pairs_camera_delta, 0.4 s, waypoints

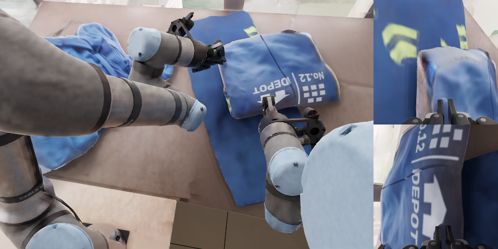R 227 -47 743, 12 -44 89, 24 88 41, 9. L 108 -202 822, 69 -6 72, 64 -42 -64, 9. Camera 757, -8 -42 -90

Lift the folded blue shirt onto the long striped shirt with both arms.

R: position x=-52 y=+26 z=-7 rotation rx=-1.2 ry=+0.4 rz=+0.0 grip=-9 | L: position x=-49 y=+28 z=-8 rotation rx=-0.5 ry=-1.5 rz=+1.6 grip=-9
